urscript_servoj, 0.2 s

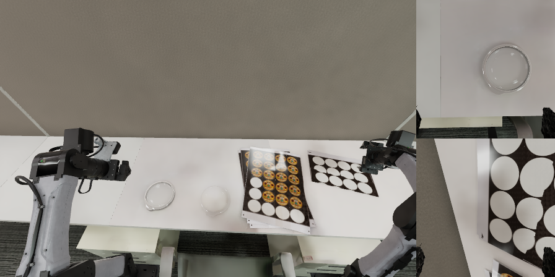R joints -28 113 99 -39 -8 79, 472 -619 180, 59 -15 -79, -77 20 -61, 94. L joints 12 77 100 -85 7 12, 275 440 324, 48 -1 -88, -3 -100 0, 94. Camera -55 75 856, 69 5 -73, 4 -100 -2
servoj([-0.4836, 1.9676, 1.7290, -0.6875, -0.1410, 1.3775]) # right
rq_move(1) # right
servoj([0.2029, 1.3448, 1.7438, -1.4769, 0.1156, 0.2028]) # left
rq_move(0) # left

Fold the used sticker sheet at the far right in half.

servoj([-0.4898, 1.9387, 1.7222, -0.7120, -0.1674, 1.3569]) # right
rq_move(0) # right
